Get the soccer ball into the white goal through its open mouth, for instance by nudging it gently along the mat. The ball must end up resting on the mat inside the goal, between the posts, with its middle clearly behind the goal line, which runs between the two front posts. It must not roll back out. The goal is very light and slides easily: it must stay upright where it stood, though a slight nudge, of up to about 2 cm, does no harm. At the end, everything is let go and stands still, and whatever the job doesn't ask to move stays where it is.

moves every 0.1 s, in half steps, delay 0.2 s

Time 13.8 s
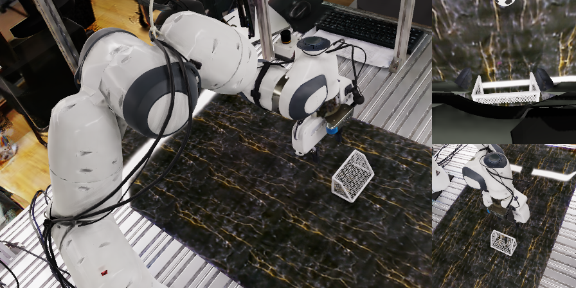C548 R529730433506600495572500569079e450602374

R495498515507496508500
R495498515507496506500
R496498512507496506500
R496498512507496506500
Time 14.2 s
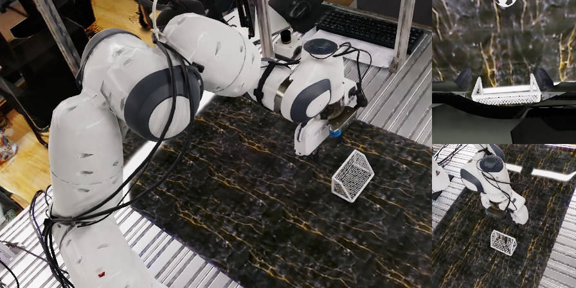C548 R529730433503600497572499569079e450602373

R499498509504496505500
R502498506
R502498504
hold
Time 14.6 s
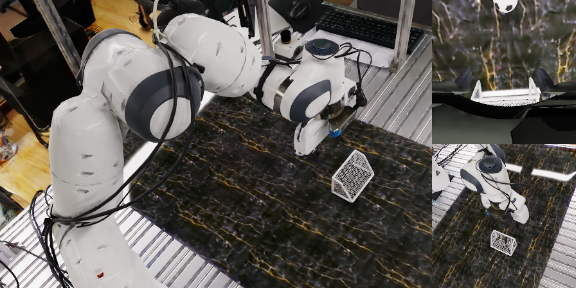C548 R529730434501600500571499570079e451602373

hold
hold
hold
hold
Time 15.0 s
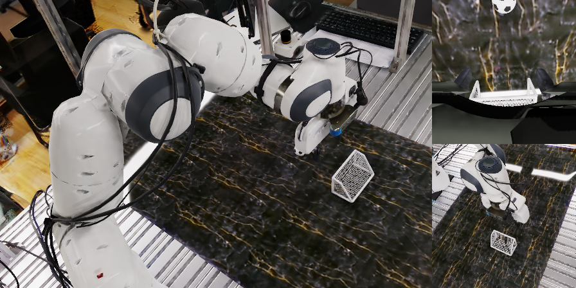C548 R529730434501600501570499571079e451602372

hold
hold
R487504516
R472506531
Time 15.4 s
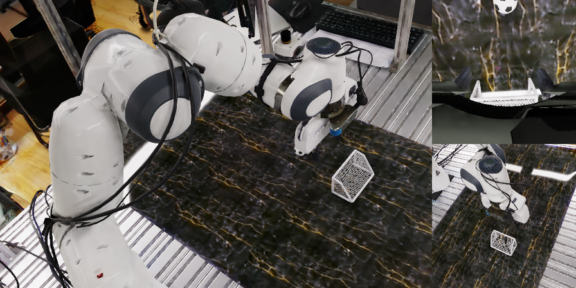C548 R529730434501600500570500571079e451602373

R453512549499502503500
R439516562
R442518558
R445532555498506501500
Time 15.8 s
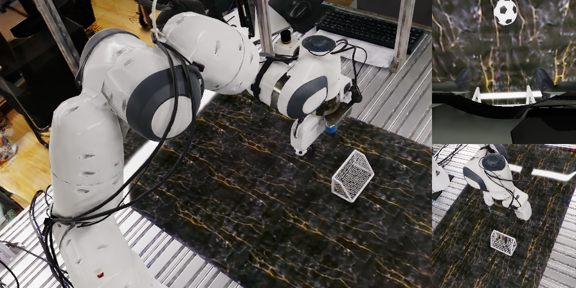C548 R525730438500600500569500572079e450602374

R449548549497506499500
R460550540497506499500
R473566530498506496500
R486576523500506496500
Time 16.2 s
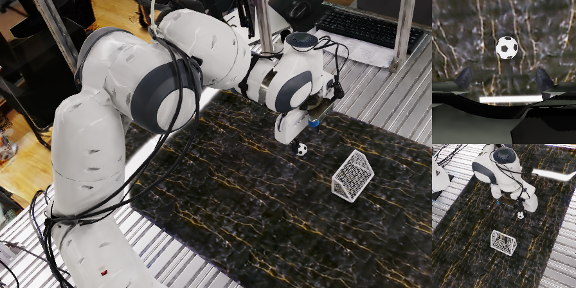C548 R516734447497600499569503572079e450604377

R500576515500506494495
R506572509500504494495
R509548507499504492492
R511528506499502492492
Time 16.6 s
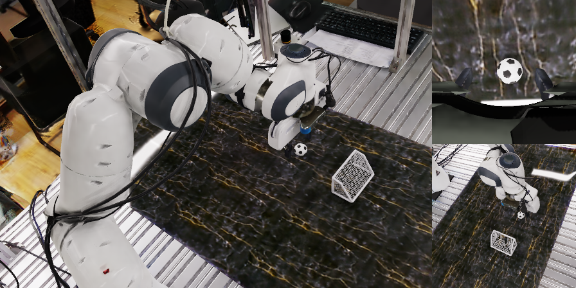C548 R511744449495600499570504571076e452607381

R513510505499502492492
R513502505499502492492
R512500504499502492492
R509502501499502492492
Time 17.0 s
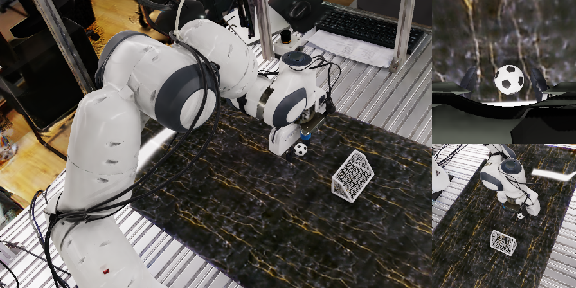C548 R511748450495600500570504571065e455610383

R506504500499502492492
R504504498500502494492
R499504498498502496492
R498504496499502498492
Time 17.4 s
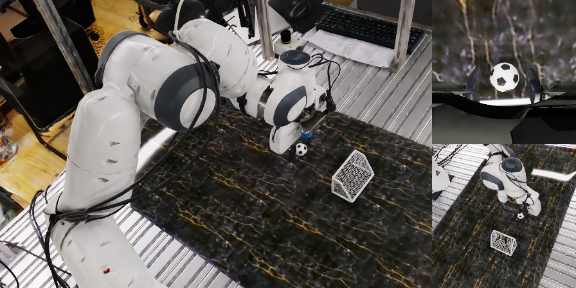C548 R513748451498600499571502571051e455610383

R498502496500500500492
R498500496500500500492
R498498496500500500492
R499498498500500500492
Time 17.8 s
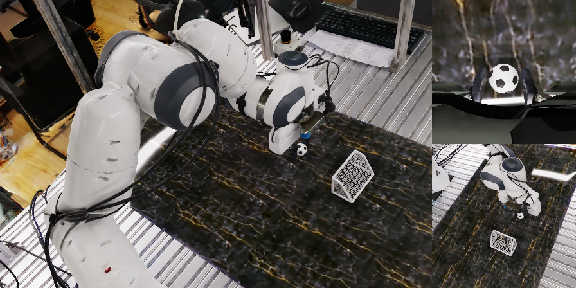C548 R513749451499600499571501570041e454611384

R499498498500500500492
R499498498500500500495
R499498498500500500495
R499480498500500500506
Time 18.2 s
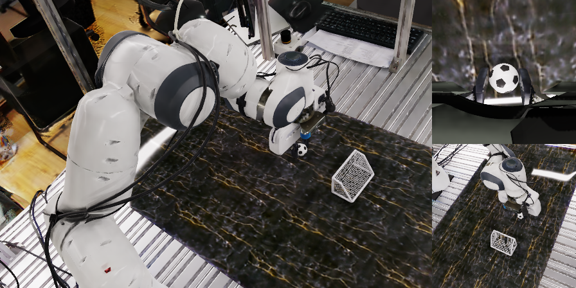C548 R513749451499600499571501570035e454611384

R499464498
R501442493
R500424485
R498436484
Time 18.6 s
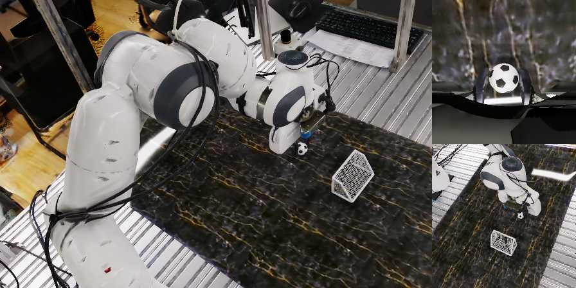C548 R513747451500600500571500570035e454610384

R493454483
R490474487
R487488490499498507500
R488494492499498507500
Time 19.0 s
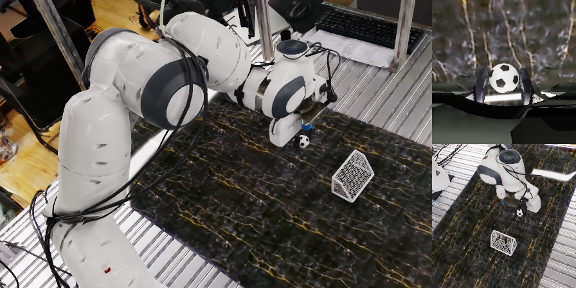C548 R515740450502600500572499570035e451606381

R491492493500498506500
R492490497
R494490500
R494492502
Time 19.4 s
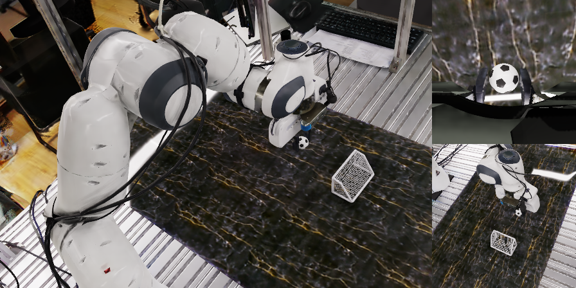C548 R514740449501600499572501570035e451606381

R496496502
hold
hold
hold
